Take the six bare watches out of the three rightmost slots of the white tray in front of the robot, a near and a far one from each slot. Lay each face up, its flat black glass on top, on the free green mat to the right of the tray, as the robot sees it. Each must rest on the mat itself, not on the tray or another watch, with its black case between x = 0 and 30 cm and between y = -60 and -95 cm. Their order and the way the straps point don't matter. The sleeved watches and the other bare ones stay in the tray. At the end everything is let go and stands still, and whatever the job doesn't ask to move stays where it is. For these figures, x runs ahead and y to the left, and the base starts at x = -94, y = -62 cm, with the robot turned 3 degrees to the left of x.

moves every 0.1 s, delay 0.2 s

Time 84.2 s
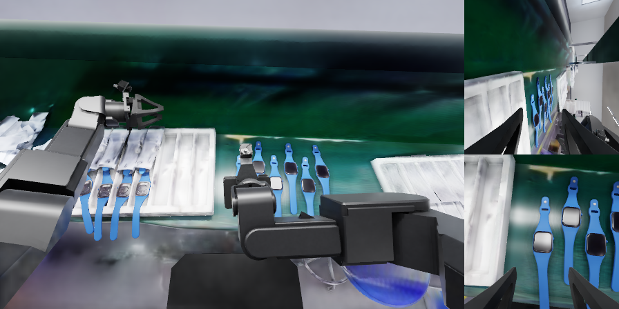C560 R509629299495584554600500509056e576592275 L448621352590531529535407493042e410584263

R502500499
hold
hold
hold
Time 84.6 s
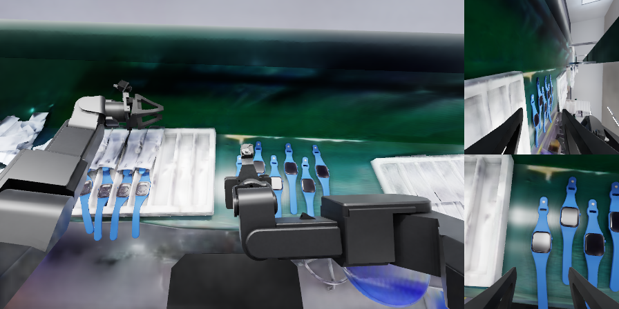C560 R509629299496584555600500508056e577592274 L448621352590531529535407493042e410584263

hold
hold
hold
hold
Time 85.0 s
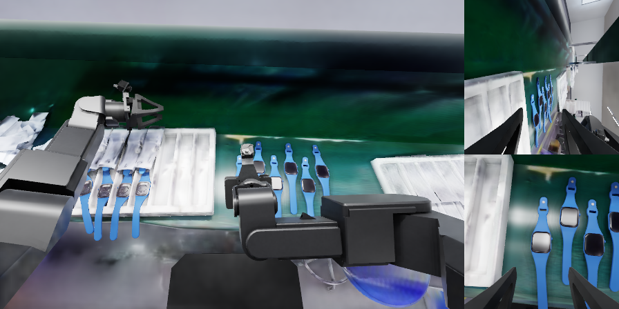C560 R509629299496584555600500508056e577592274 L448621352590531529535407493042e410584263

hold
hold
hold
hold
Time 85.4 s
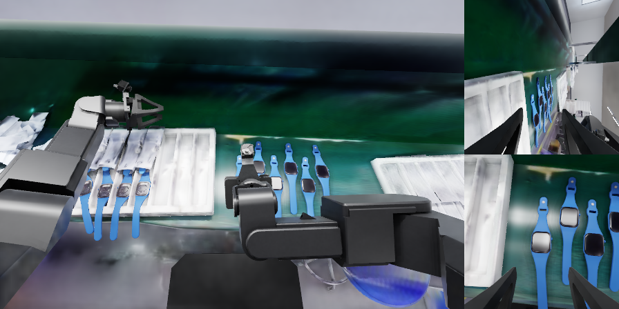C560 R509629299496584555600500508056e577592274 L448621352590531529535407493042e410584263

hold
hold
hold
hold
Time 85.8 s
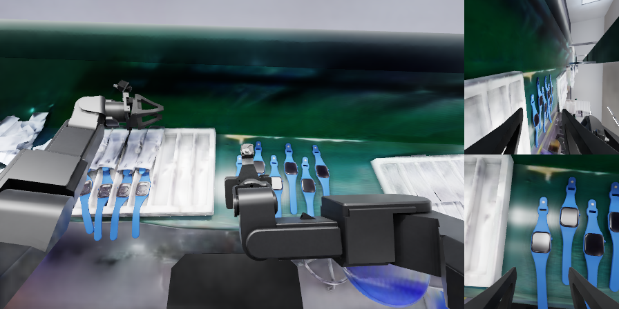C560 R509629299496584555600500508056e577592274 L448621352590531529535407493042e410584263

done
